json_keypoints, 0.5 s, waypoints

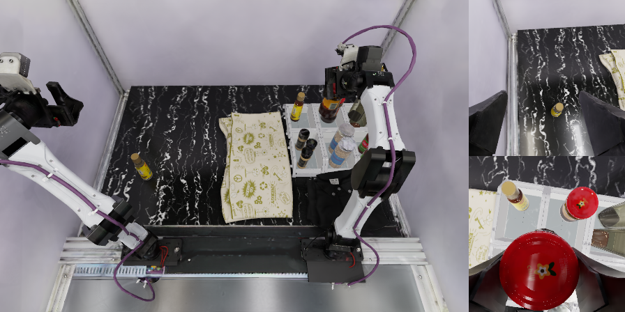R 483 -329 267, 73 13 -67, 19 -98 2, 66. L 249 439 475, 95 -9 -30, -9 -100 1, 86. Camera -189 13 951, 51 1 -86, 0 -100 -1
{"right": {"points": [395.1, -344.4, 347.0, 474.5, -286.5, 265.9, 491.0, -370.9, 267.3]}, "left": {"points": [134.9, 449.7, 510.7, 244.2, 386.0, 475.7, 253.9, 492.0, 474.8]}}

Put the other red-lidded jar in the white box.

{"right": {"points": [419.4, -370.2, 310.0, 503.2, -336.2, 228.0, 509.4, -380.8, 228.2]}, "left": {"points": [134.9, 449.8, 510.7, 244.2, 386.0, 475.7, 253.9, 491.9, 474.8]}}
